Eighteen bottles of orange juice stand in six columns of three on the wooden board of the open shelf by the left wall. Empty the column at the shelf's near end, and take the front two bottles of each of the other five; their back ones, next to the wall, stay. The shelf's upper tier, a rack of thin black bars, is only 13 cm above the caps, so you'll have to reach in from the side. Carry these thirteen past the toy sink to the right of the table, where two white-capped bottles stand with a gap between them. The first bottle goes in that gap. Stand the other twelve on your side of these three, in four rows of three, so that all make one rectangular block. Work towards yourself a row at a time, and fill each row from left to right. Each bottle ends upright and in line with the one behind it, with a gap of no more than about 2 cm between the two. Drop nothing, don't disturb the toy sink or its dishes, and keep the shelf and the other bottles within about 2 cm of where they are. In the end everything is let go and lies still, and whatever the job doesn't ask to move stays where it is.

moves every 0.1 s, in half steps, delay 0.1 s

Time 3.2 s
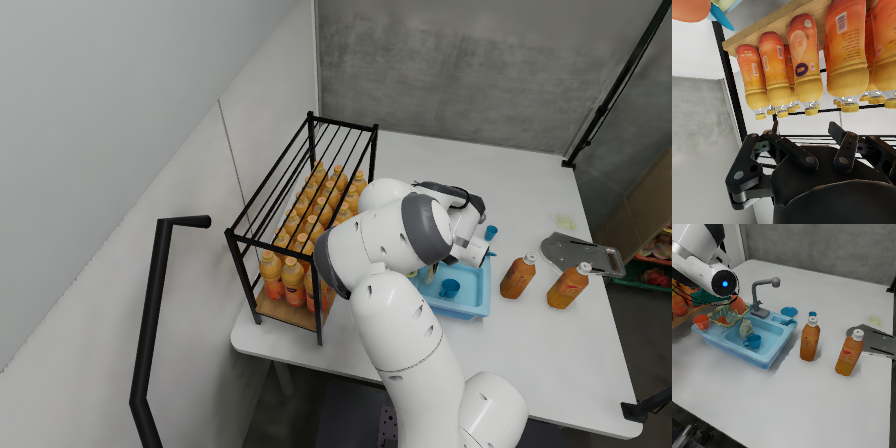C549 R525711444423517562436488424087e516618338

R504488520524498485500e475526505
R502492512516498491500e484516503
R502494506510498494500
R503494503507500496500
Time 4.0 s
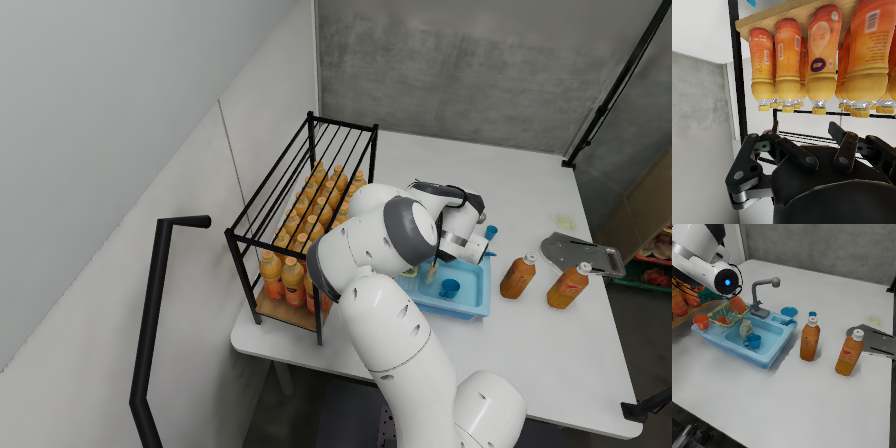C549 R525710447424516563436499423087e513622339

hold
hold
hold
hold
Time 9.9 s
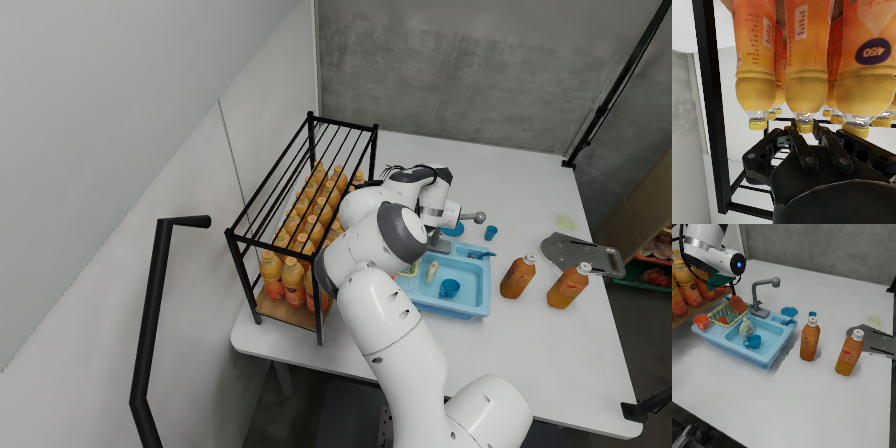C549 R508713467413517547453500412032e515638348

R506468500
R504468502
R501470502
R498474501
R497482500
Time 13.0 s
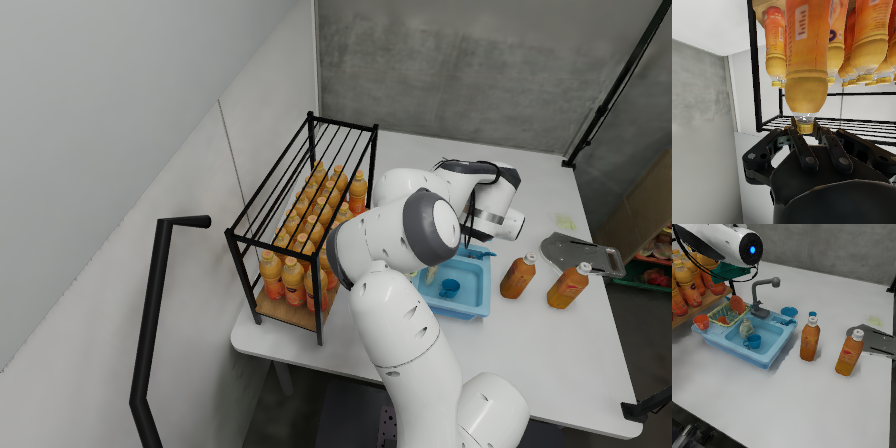C549 R544692446422516561438497421032e521617339

R557482459506510498490
R560480457507510499490
R565480453507510499490
R574482448507512499490
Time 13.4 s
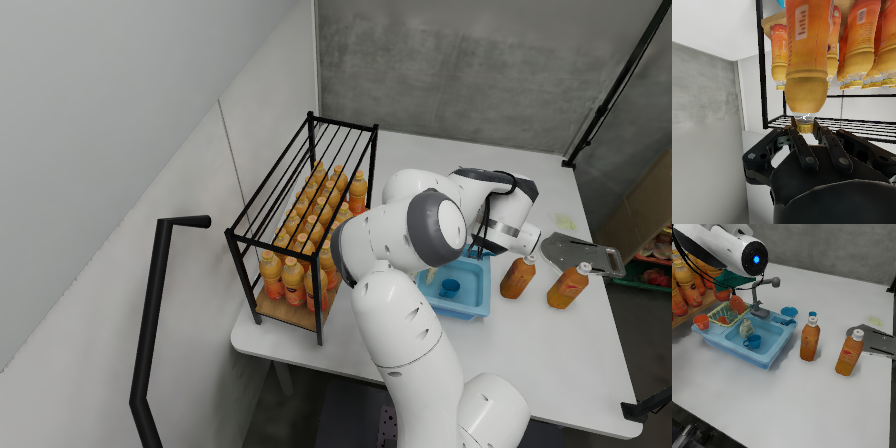C549 R553693439425517565434497425032e523615338

R563480460507510499490
R565478459507510499490
R568478456507510499490
R575478450507512496490
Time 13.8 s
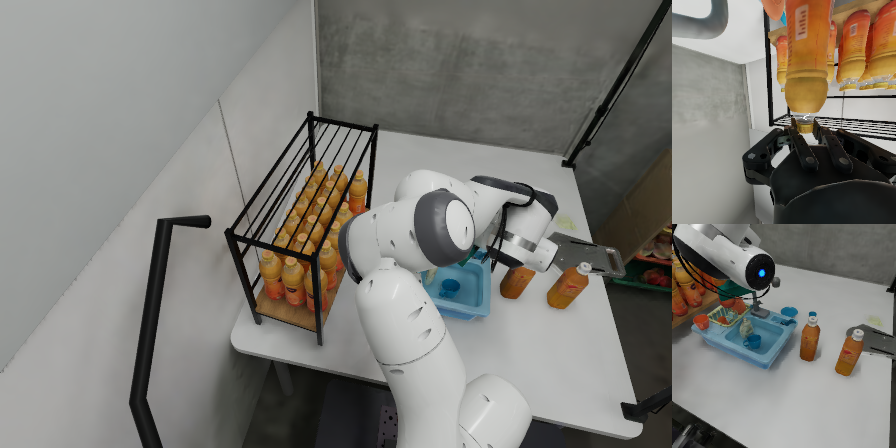C549 R562695432429517568430497428032e526614339

R561476461507510496490
R563478457509512498490
R566478454509514498490
R574482448509514498490
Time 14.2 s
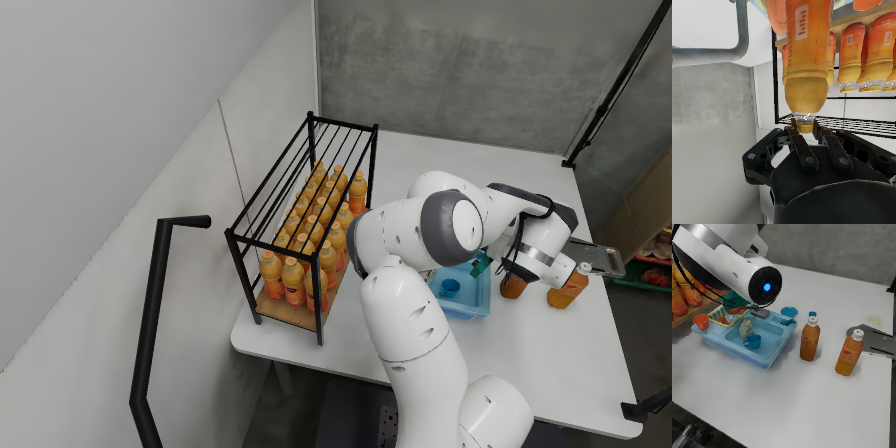C549 R570696426433517572427497432032e528614339

R562478458507512496490
R565478456507512496490
R568480453507514496490
R575482447507516496490
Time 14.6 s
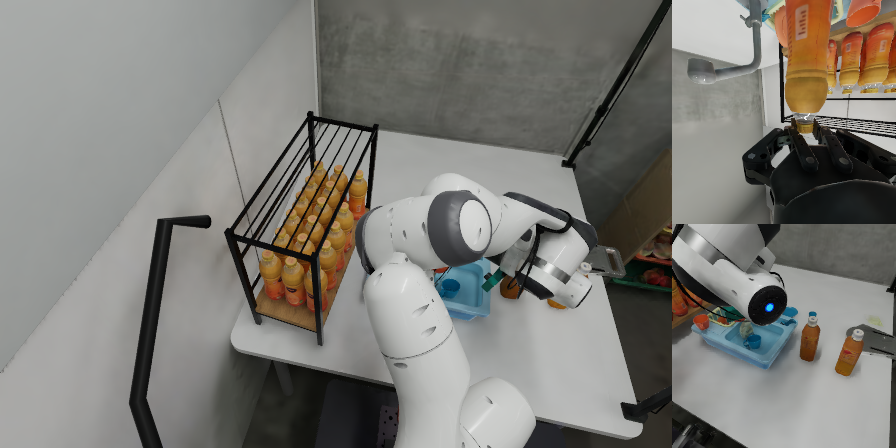C549 R580698417439517577422497438032e532613340

R563482457507514496490
R568484456507514496490
R569486455507514496490
R577488448507516496490
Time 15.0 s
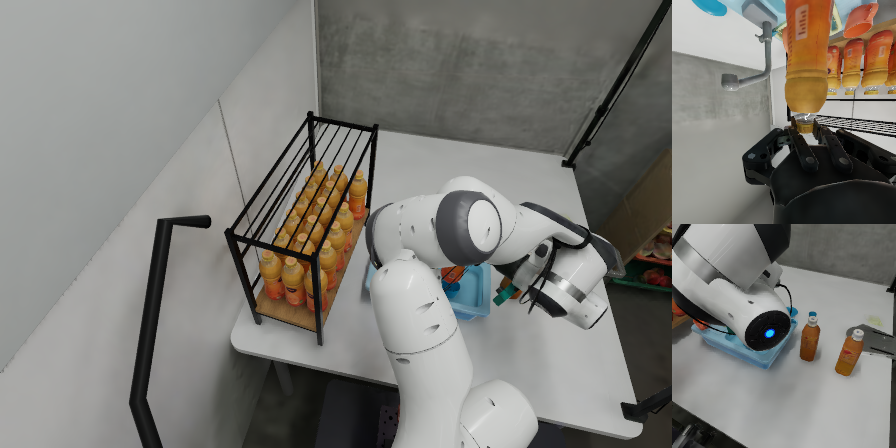C549 R589700410444516582417497444032e536613340

R566486457507514496490
R572490458506516495490
R576494460505516493490
R583498456505518493490
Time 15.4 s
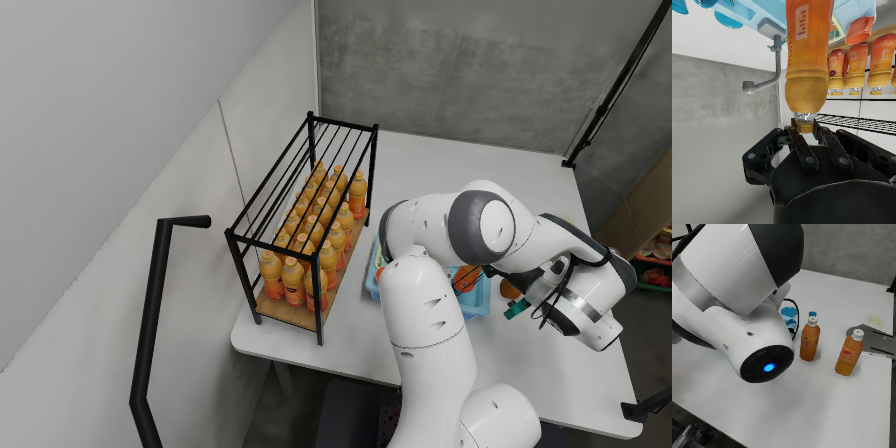C549 R597701403451516586413496451032e541613341

R570496465505514493490
R577502467505514493490
R582506470505516493490
R592512469505518493490
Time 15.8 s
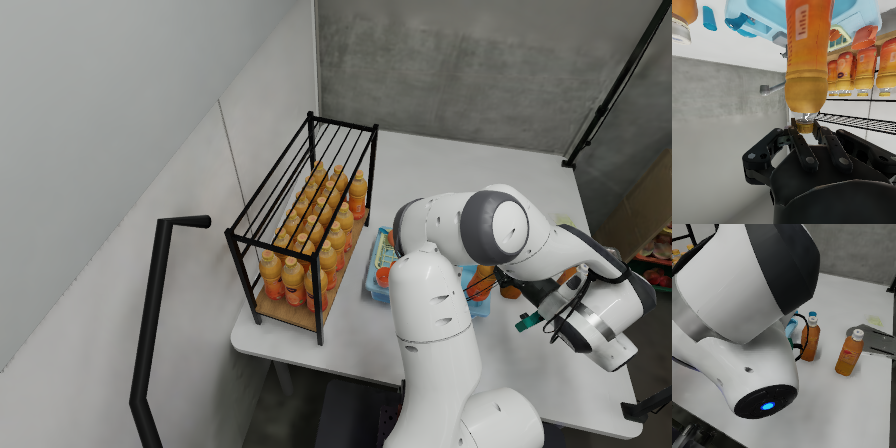C549 R607704396459515590409496459032e547614342

R580508480504516492490
R586508487504518492490
R594510494504518492490
R605514497504520492490
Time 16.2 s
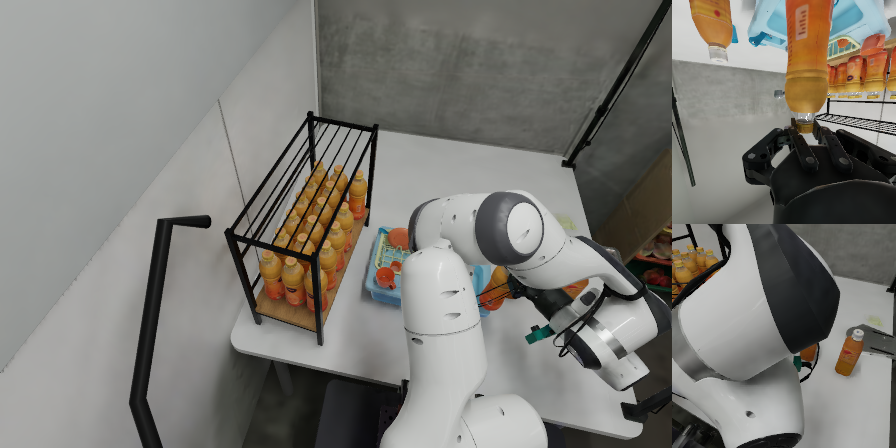C549 R617707392468515593405496468032e554617344

R591510499502516493490
R596514502502516493490
R603516507500518494490
R614520511500520494490
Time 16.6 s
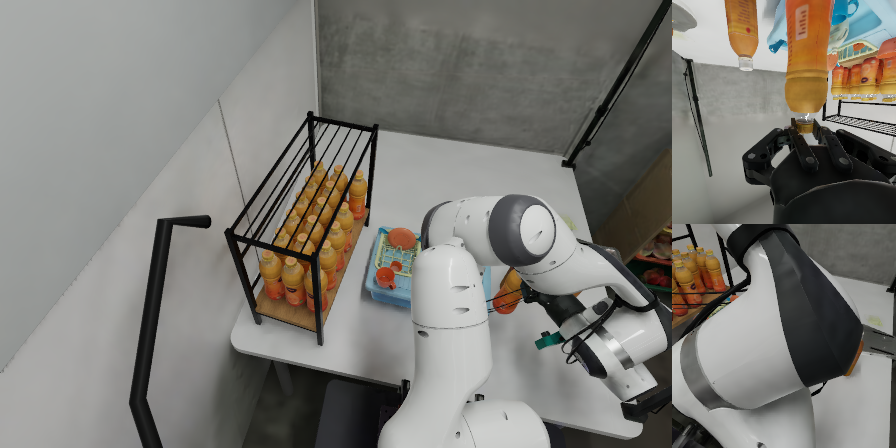C549 R628710391475514596403498476032e560620346

R597516510498516494490
R601520514498516494490
R605522519497518497490
R613528525497520497490
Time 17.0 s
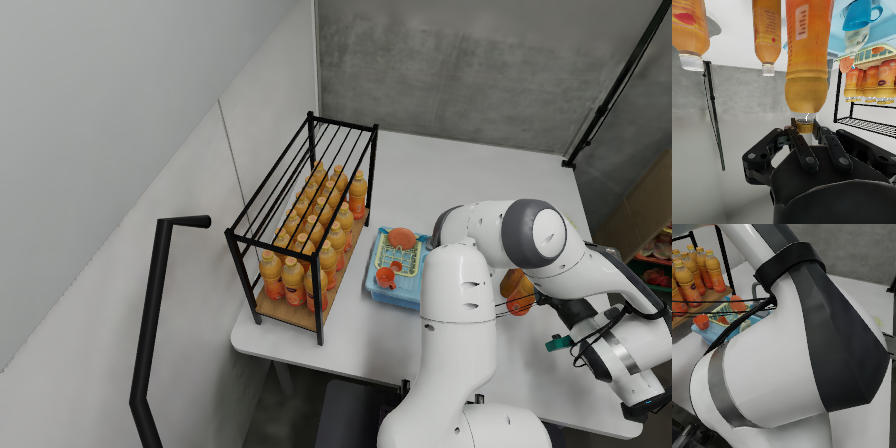C549 R639713392483514598401499483032e566624347

R596522521497516497490
R594528528497514497490
R596532536497516497490
R603538544497518497490
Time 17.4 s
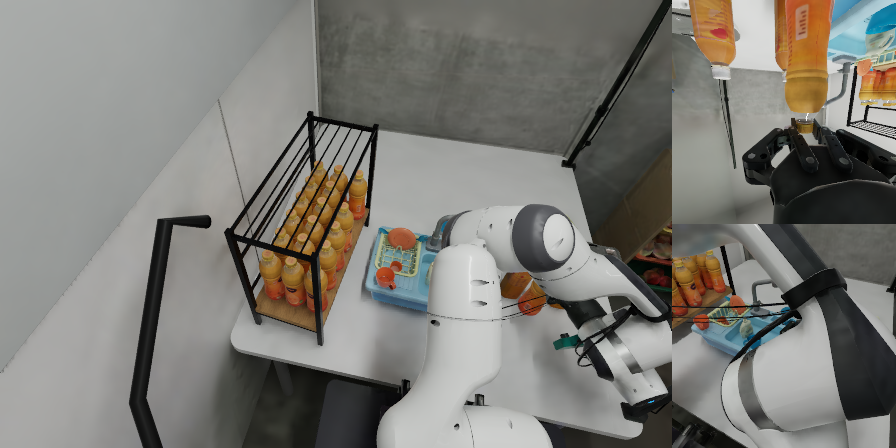C549 R649717394489514598401499489032e570628348

R586530537496514498490
R577536545496514498490
R572542554497516500490
R572548567499520498490
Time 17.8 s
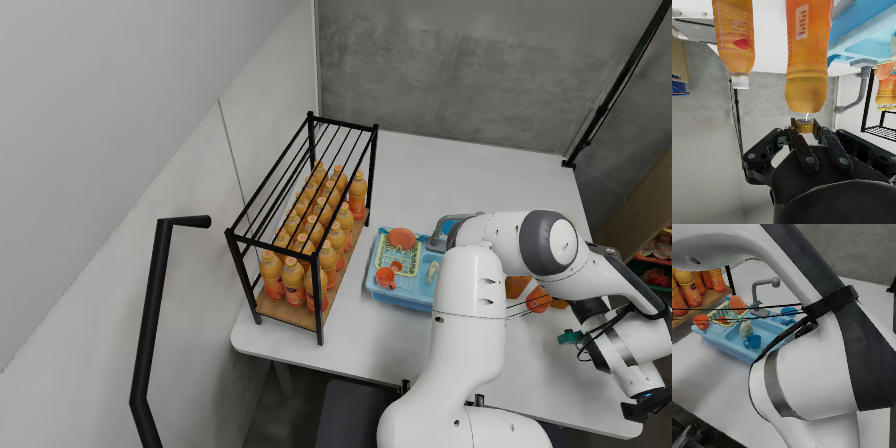C549 R657723400495514599400499495032e573633349

R558538553499514498490
R548542554499514498490
R545542551497514500490
R545544551497514500490
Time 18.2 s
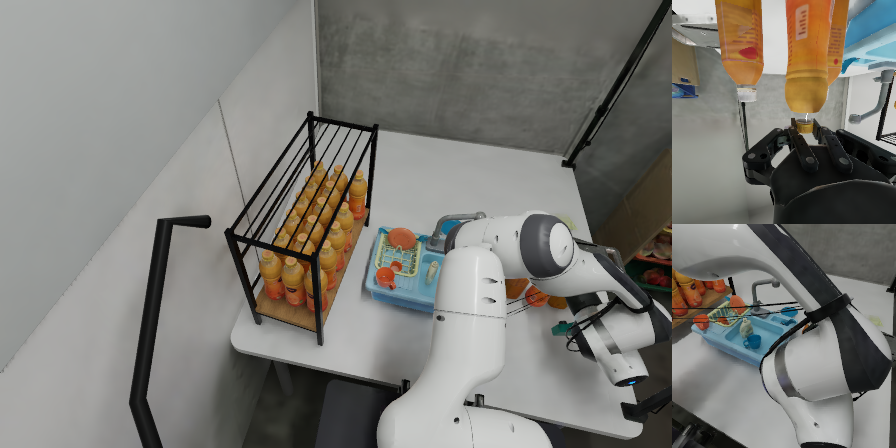C549 R661730410501514599400499501031e574638351

R542540546496512498490e520518499
R537536537497512497490e525512495
R536530527499510498490
R532522520500510497490
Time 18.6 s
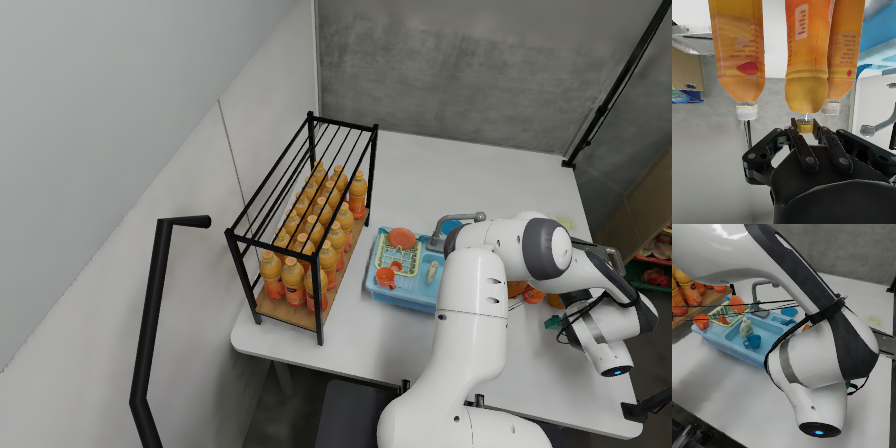C549 R663735415504515599400497504031e576640351

R529520515500508494490
R526520512499508493490e523500491
R525524511498508494490e525500489
R524524506498508494490
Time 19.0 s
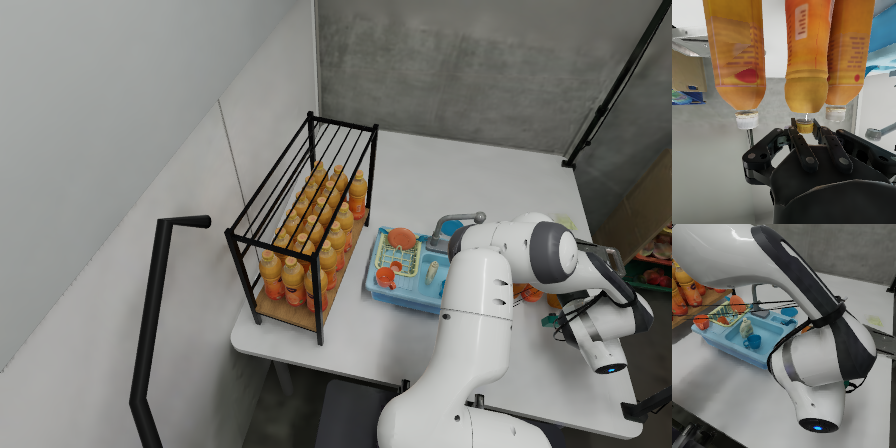C549 R664738417505514599400497506031e578641351

R522520505498506494490
R521512500498506494490
R521510500498504494490e516496491
R520508499495504494490e512494492
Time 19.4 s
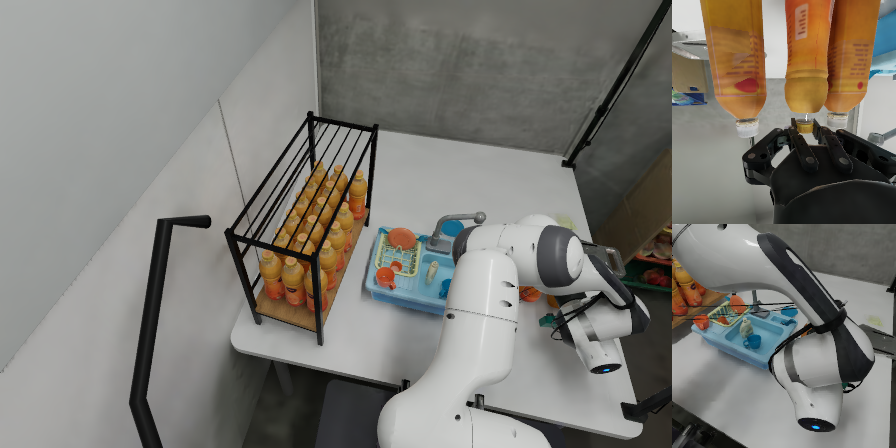C549 R664739418506513599400497506031e580641350

R520508496495504494490
R517506496495504494490
R516504497496504495490
R513504497496504495490
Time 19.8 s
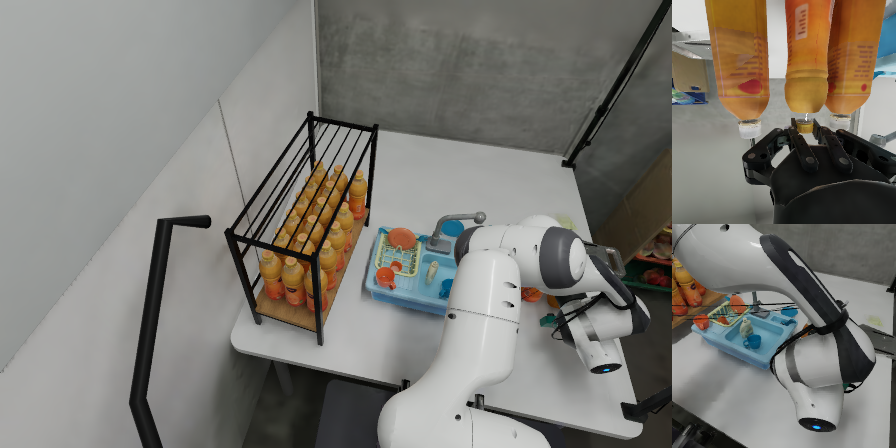C549 R666740418507514599400499507031e581641349

R509504495
R505504496
R500504497
R499504498
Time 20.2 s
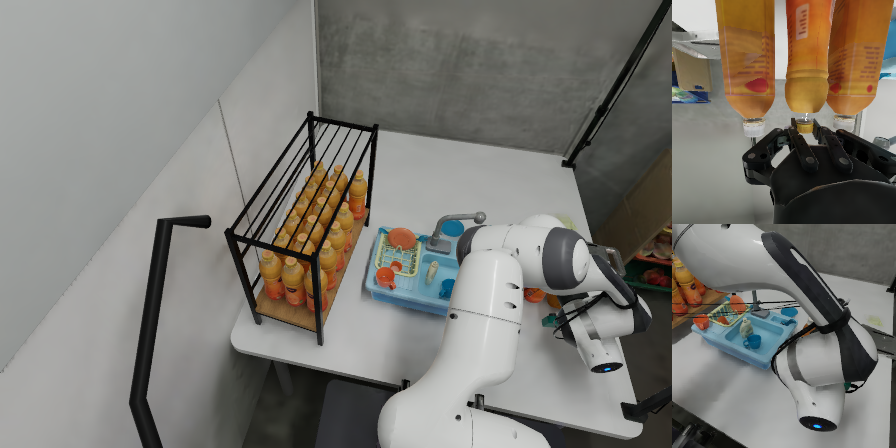C549 R667740418508515599400500508031e581640349

R497504497
R497504497
R497506497
R497508497
R497506497498500501520
R497506497498500501520e507498496
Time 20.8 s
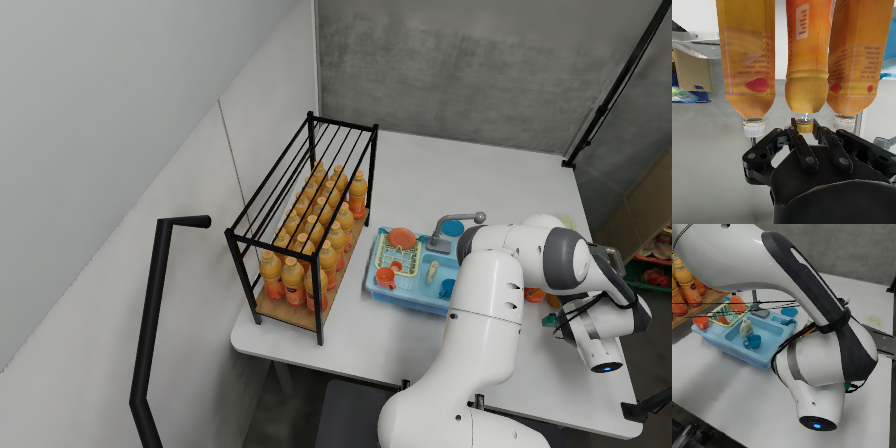C549 R667740418508515599400500508034e581640349

R497506497498500501520
R497510497498500501514
R495514497498500501506
R495514497
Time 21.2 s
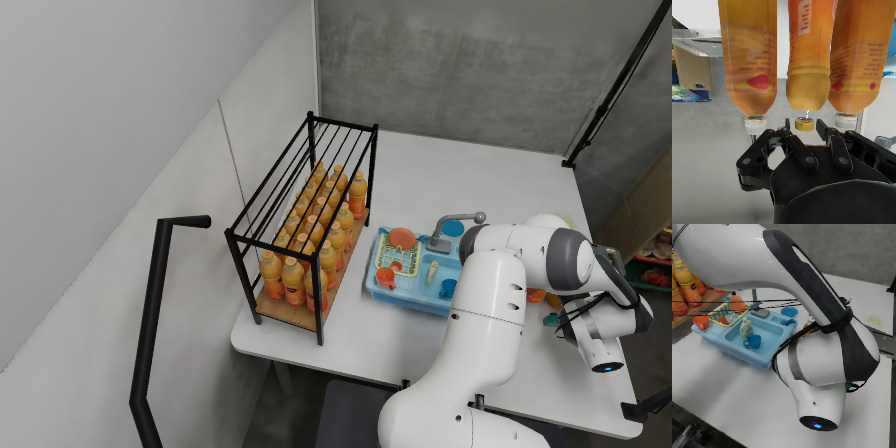C549 R667739418509514599400500509052e582639348

R494512500
R496508498
R499506498
R502504499
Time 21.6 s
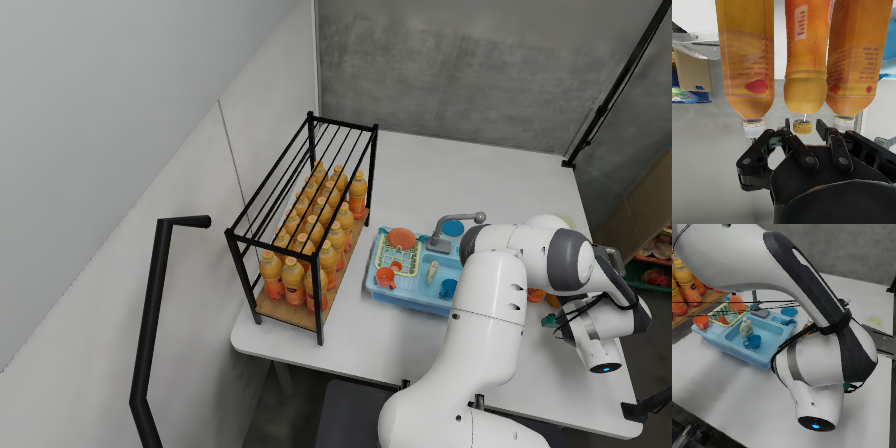C549 R666740418509515599400500509052e582639348

R500504500
hold
R496474493
R494444484
R484404484
R474368488500504500500
R461348497500506503500
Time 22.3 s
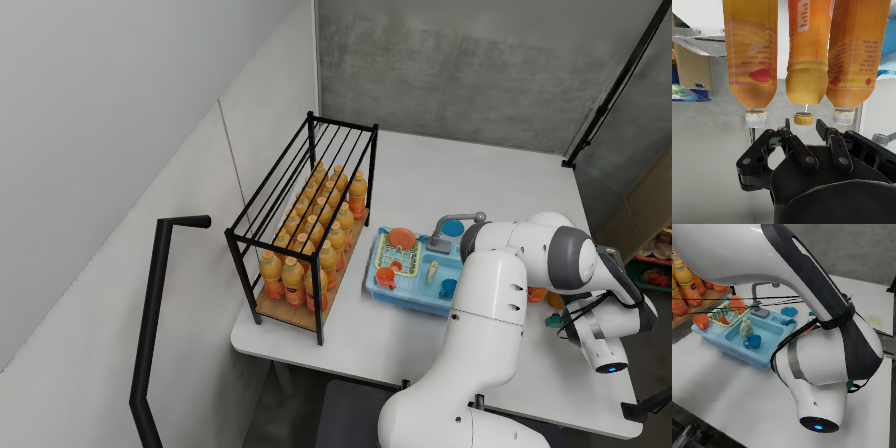C549 R667733416508515598400502508052e579633346

R450342500500508506500
R440344501499508508500
R435348500499508508500
R428354495501510507500
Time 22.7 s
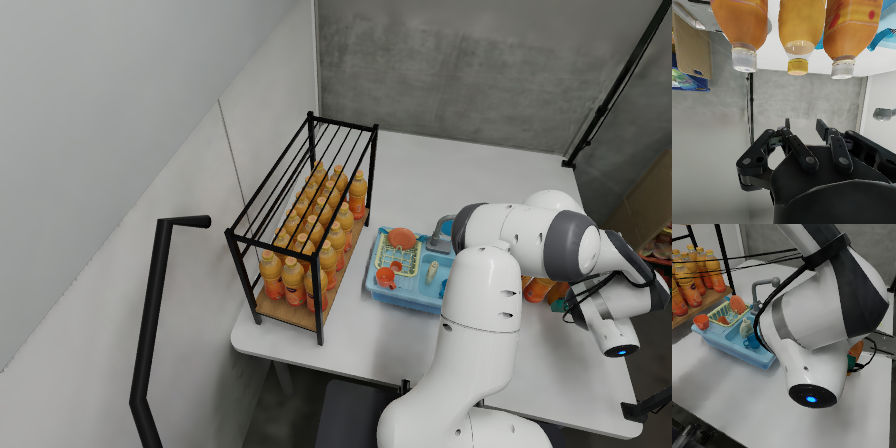C549 R660709418511517598401504511052e568614338

R422358495502510509500
R438396492504508507500
R457432489505506509500
R477464488505504506500
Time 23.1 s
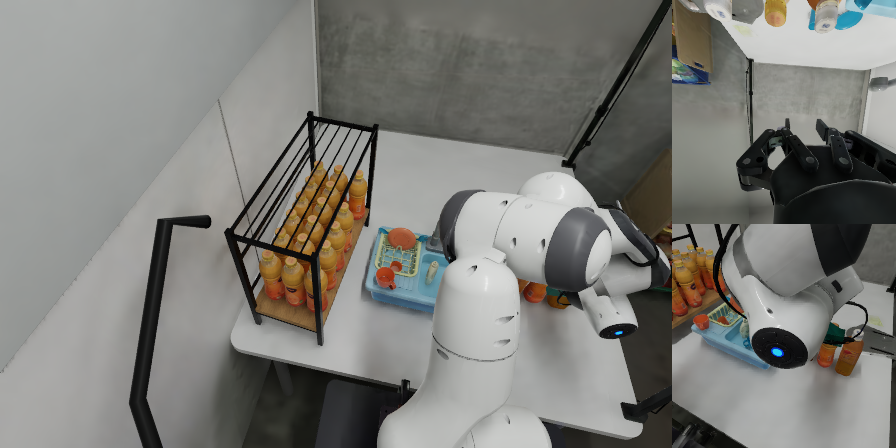C549 R652696418514517598401501514052e562603329

R492482488
R498486494
R499484498
R498482501
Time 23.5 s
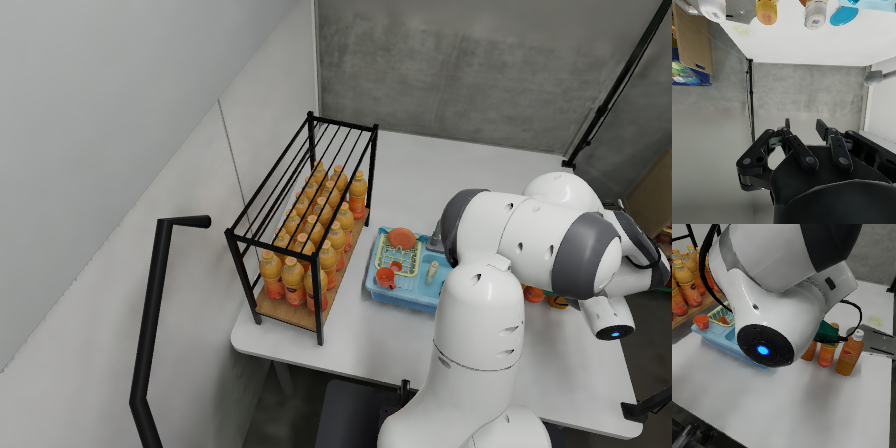C549 R652696417515517597401500515052e561601327

R498486501
R498490501
R500496500
hold
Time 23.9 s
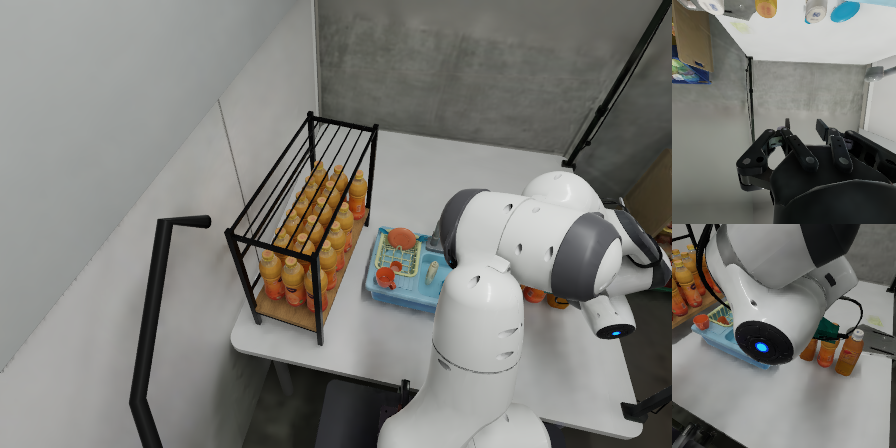C549 R651694417515516598401500515052e560600326

hold
R475504526500496500500e491504508
R400512590500482500500e467512523
R288524671502466499500e428524542
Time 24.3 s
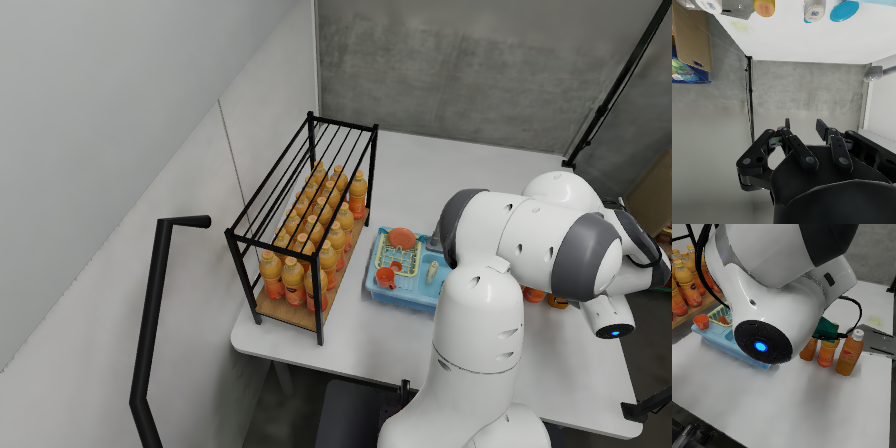C549 R648694419512516598401500512052e558600326

R313524653502470499500e437524540
R226542687502460496500e405536552
R315538625499474496500e432534544
R223554643500462494500e402546549
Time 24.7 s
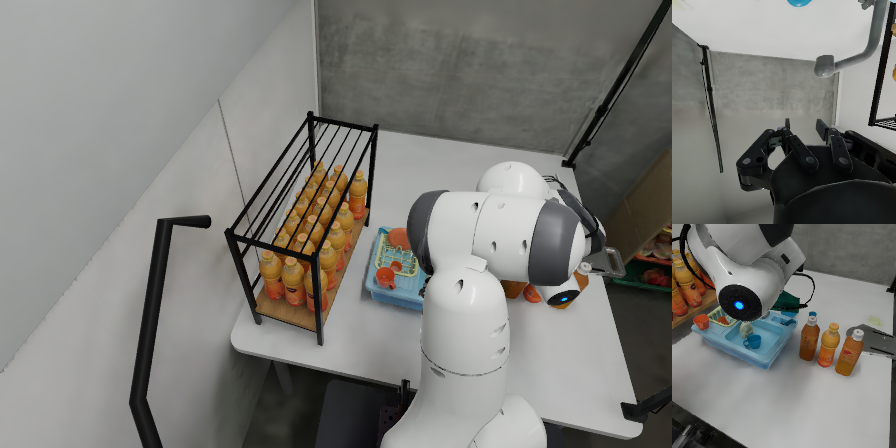C549 R608696444491514599400499492052e547602329

R304548600499474496500e429540539
R206562607499464496500e398550537
R294552575499476496500e424542530
R223564566500468497500e403550524
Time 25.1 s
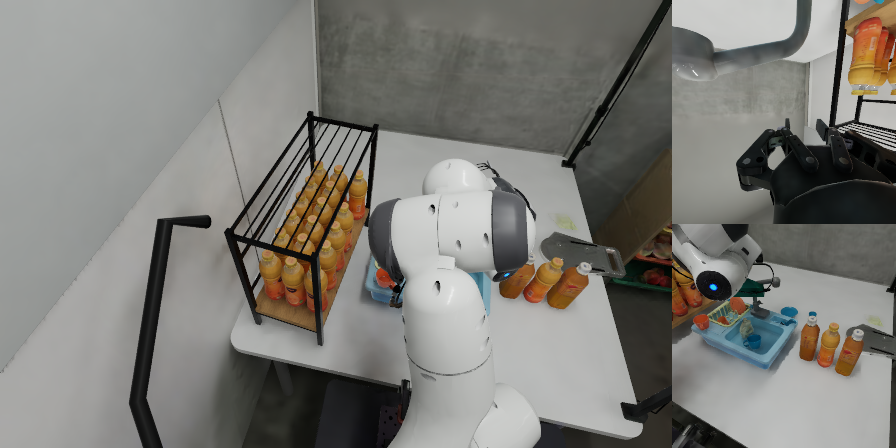C549 R563701459471513595404500471052e533606332

R211568548499466498500e399552517
R289558532499476498500e423544518
R345552521497484497500e439540515
R438538516500494497500e467532517
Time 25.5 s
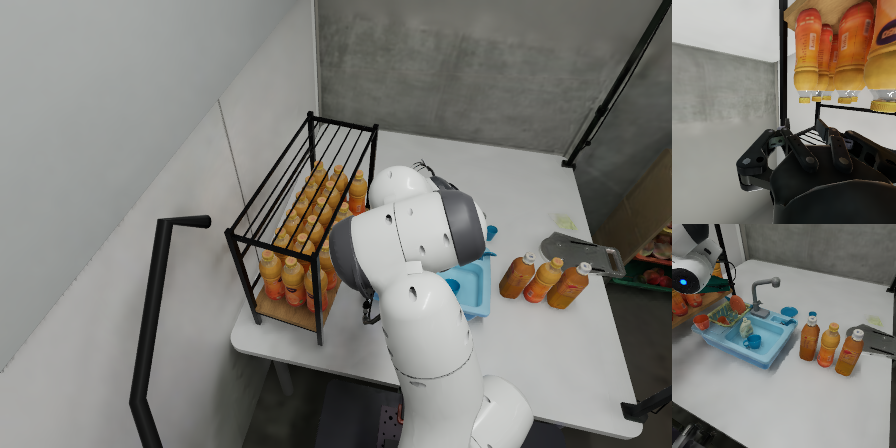C549 R526706462457513589410499457052e523609332

R489528517
R511522517
R516520516
R513520515
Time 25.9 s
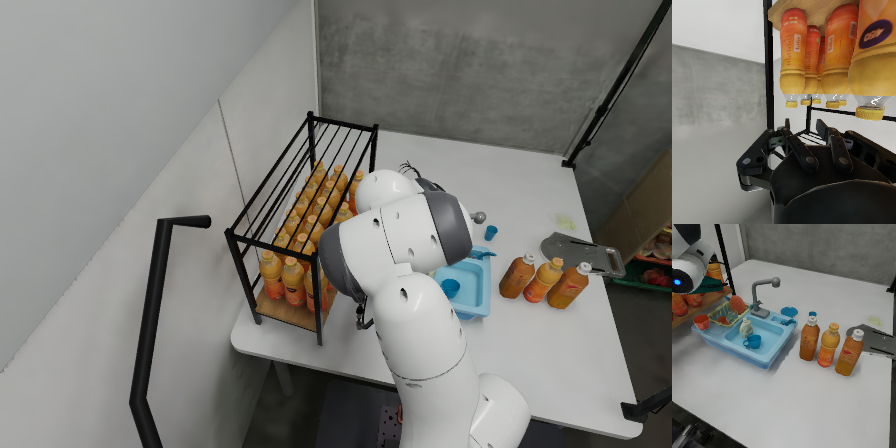C549 R525707463457513589410499457052e520610332

R513520515
R509520514
R502516509
R497510505
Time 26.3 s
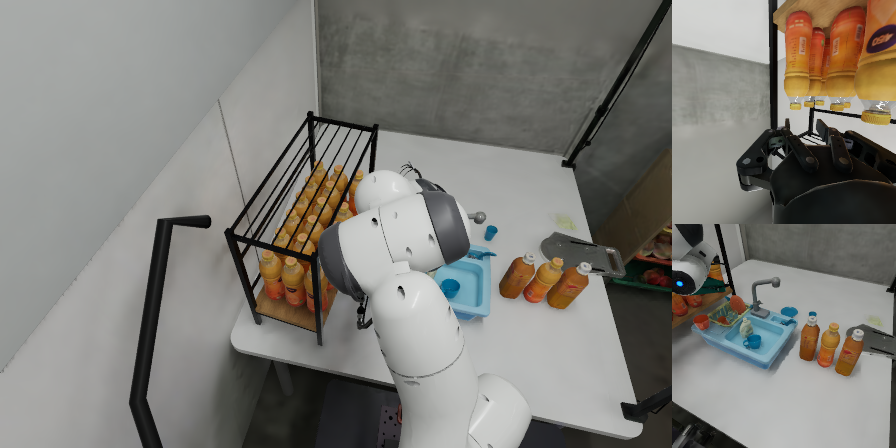C549 R527710464458514590409500458052e520612334

R497502503
R497496500
R499494498
R500494497
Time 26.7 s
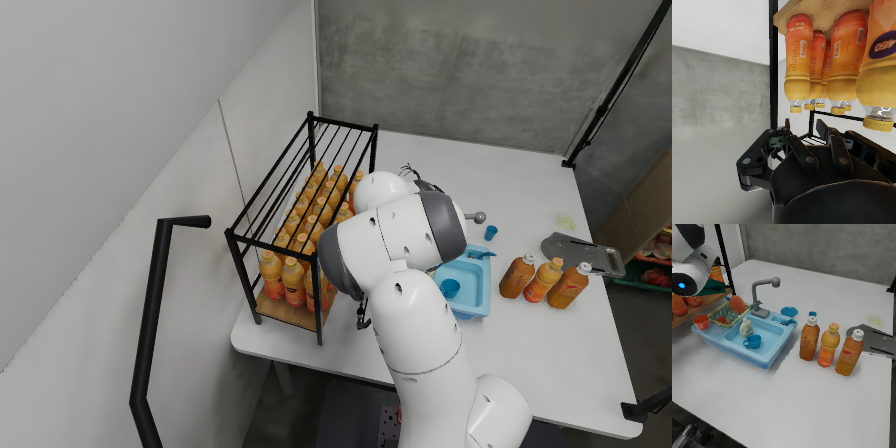C549 R526710465458513590409500458052e520613335

R500496497
R499496496
R499496496
R499498496
R499498496
R499498496
R499498496
R499498496
R502498496
R502496496
R500496497
R500498497
hold
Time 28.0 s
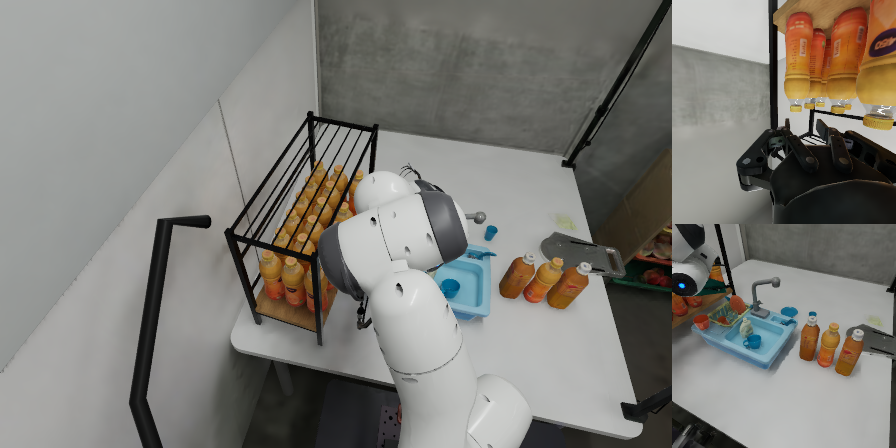C549 R526710464458513590409500458052e520612334

hold
hold
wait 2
R486508527
R477514553497498500500
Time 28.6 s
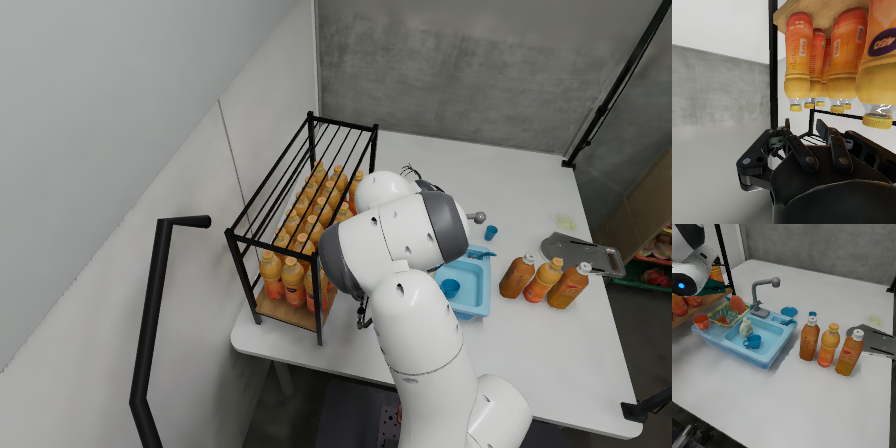C549 R526709465458512590410500457052e520613335

R471520574
R469528594
R472536600e495568554
R479538586494500500500e503562550
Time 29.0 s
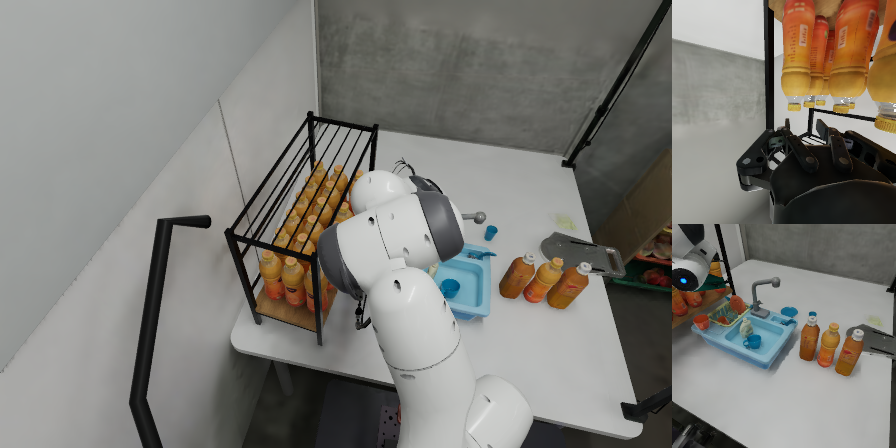C549 R520709474456511589410501456052e520616338

R484538577493502501500
R490534569493502501500
R493532553493502501500
R489530546493502501500
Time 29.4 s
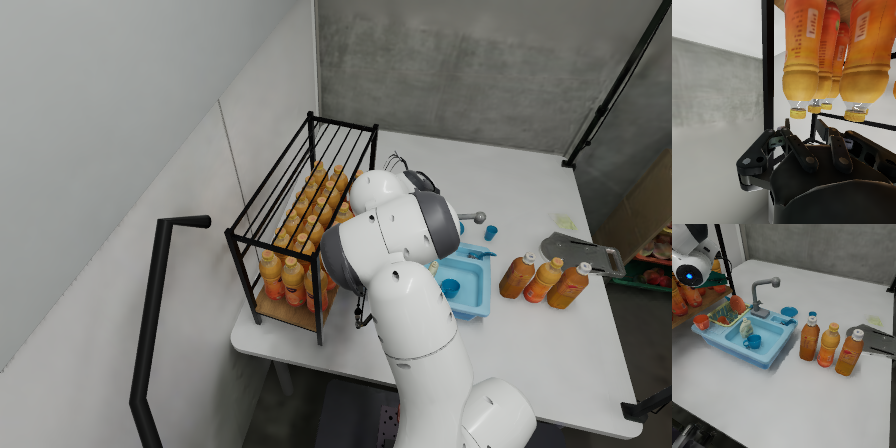C549 R518709481456511589410502456052e521620341

R490530540493502501500e511532525
R491530536491502502500e515528524
R494528534493502501500
R501528526493502498500
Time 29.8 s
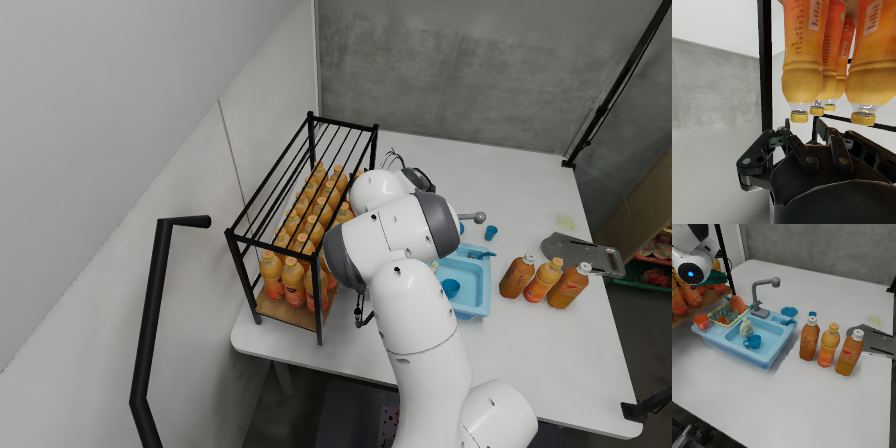C549 R517709485456511589410500456052e522622343

R500530518492500496500
R498532513492500496500
R496532511492500496500
R498532510492500496500
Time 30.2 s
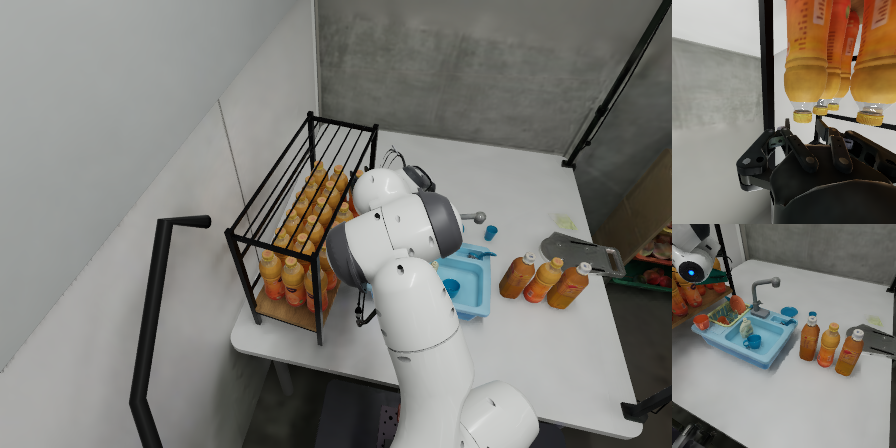C549 R517709485457511590410500457052e523623344

R498532510495500497500
R498528510495498497460
R498520507496498498460
R500512506497500500460
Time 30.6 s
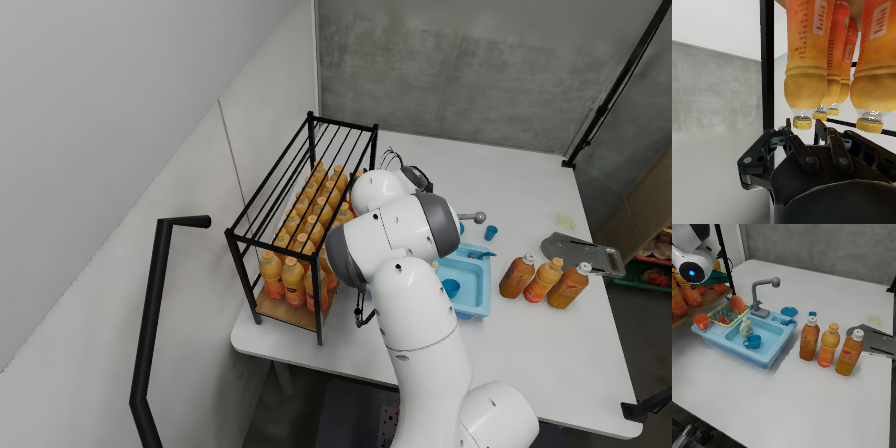C549 R517713486457514589410501456039e522624345

R500502503498500501460
R500498500500500503467
R499498498500500503467
R499498498500500503467
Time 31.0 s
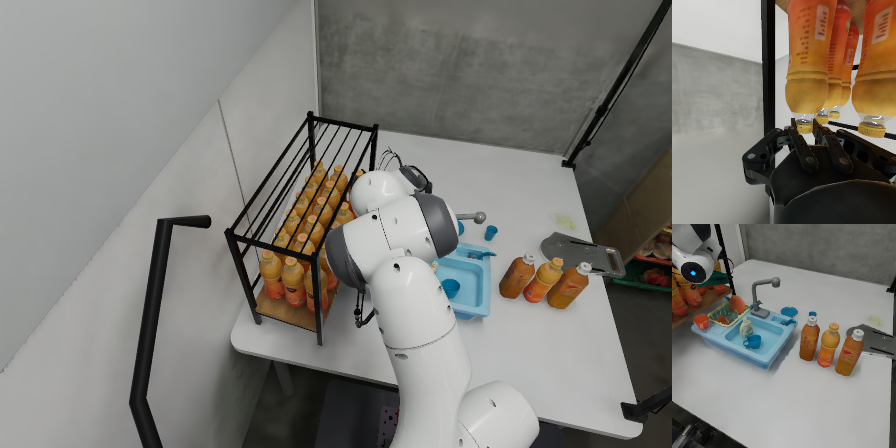C549 R517713487457514589410500456032e522625345

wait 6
R499482496
R500466494
R500466494
R500468494
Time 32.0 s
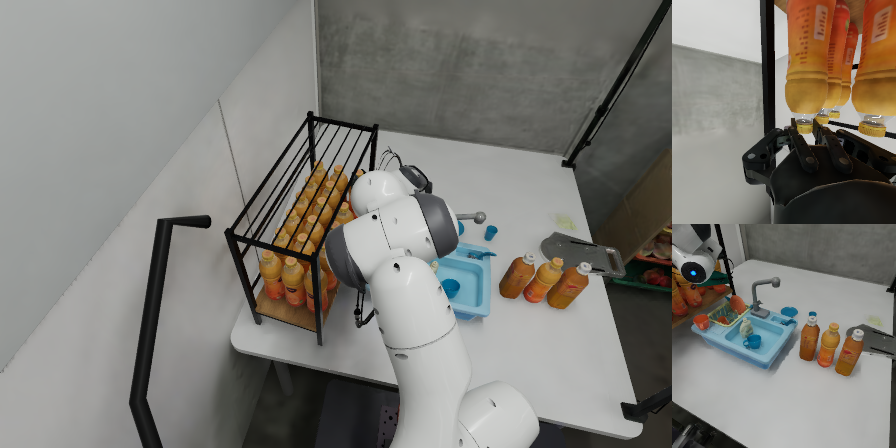C549 R517713487457514589410500456032e522625345

R502468496
R502468496
R502468496
R502468496
R502468496
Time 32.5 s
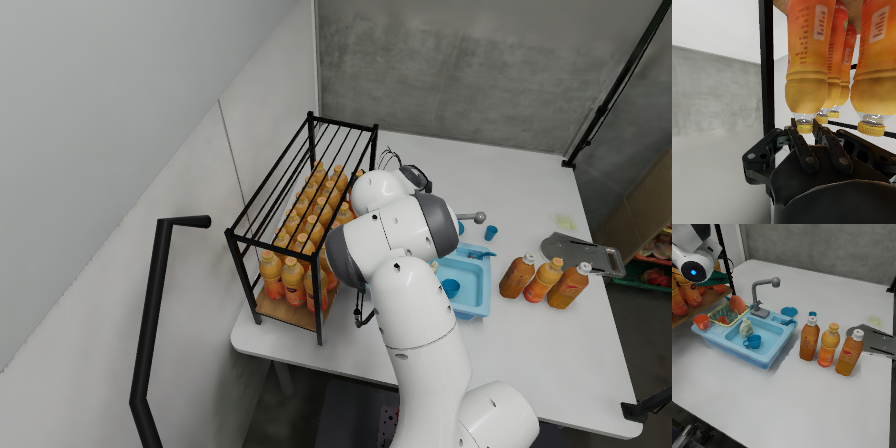C549 R517713487456515589410499456032e523624345

R502470496
R502476496
R502486496
R500496497
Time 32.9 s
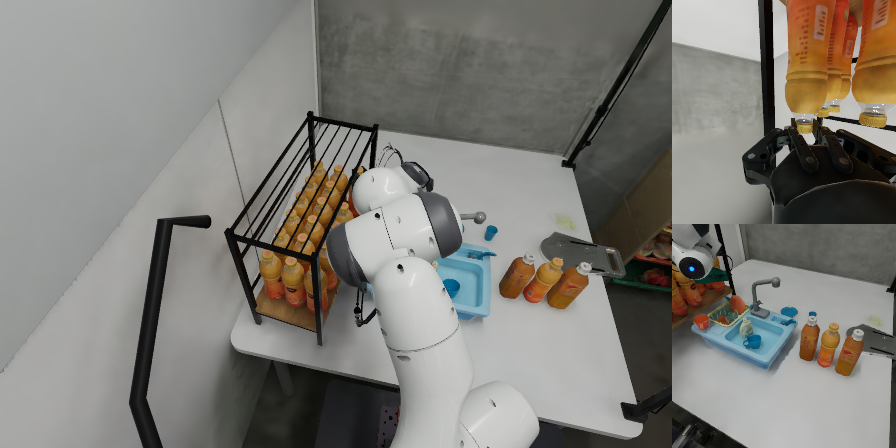C549 R517709486457514589410498456032e523623344

hold
R500504500
hold
hold
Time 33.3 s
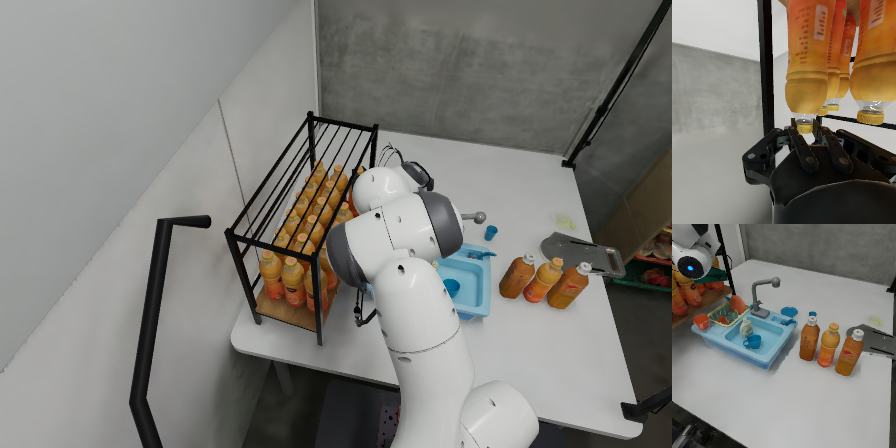C549 R517709486457514589410499456032e523622343

R501500504
R501502504
R501502504
R498502504
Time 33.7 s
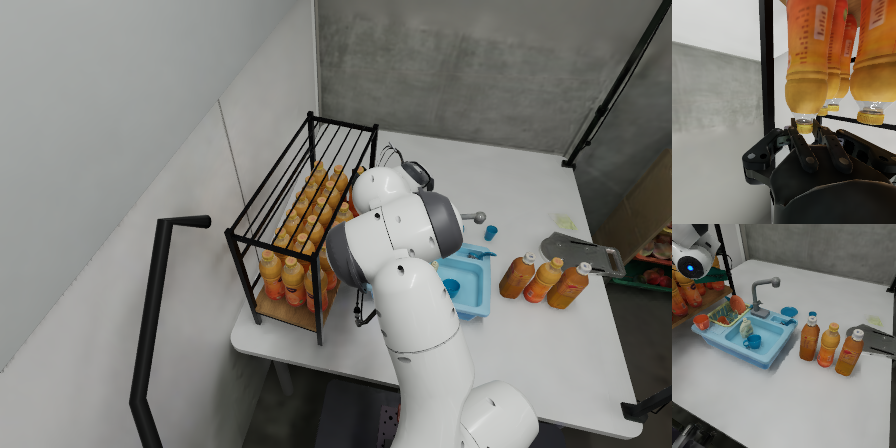C549 R517709486457514589410500456032e523621342

R498502504
R507470481
R518440456
R532410426500504500490
R542386401
R550394392500506503490
